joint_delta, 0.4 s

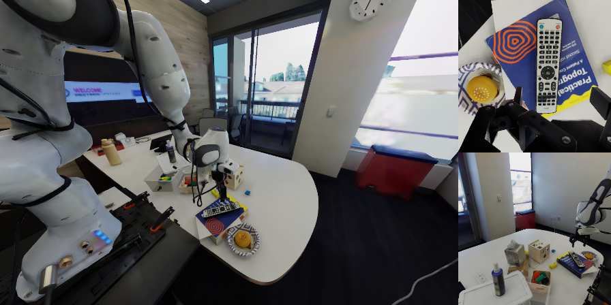R joints -52 24 17 -140 -21 162 25, 400 -249 180, -1 1 -100, 68 73 0, 88. Camera -1 -538 660, 78 45 -44, 50 -87 -1

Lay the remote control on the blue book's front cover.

R509498496503511503498501
